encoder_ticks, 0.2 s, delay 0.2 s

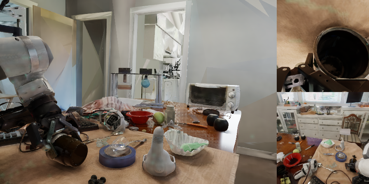R joints 34 13 0 -151 -64 135 157, 354 104 43, 26 -57 -78, 91 41 1, 84. Camera 159 -368 262, 69 72 -10, 73 -69 4
2430,2191,2046,324,1318,3586,3839,84

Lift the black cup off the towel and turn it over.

2296,2099,1993,237,1486,3857,3540,84
